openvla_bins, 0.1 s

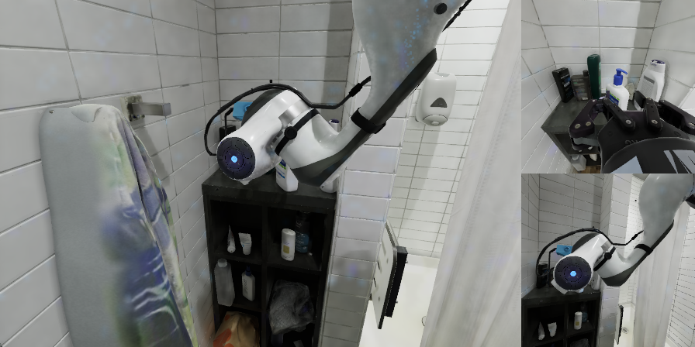R 58 -82 732, 29 -18 94, 96 11 -27, 61. Camera 663, 0 -92 -38

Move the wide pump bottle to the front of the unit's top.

done
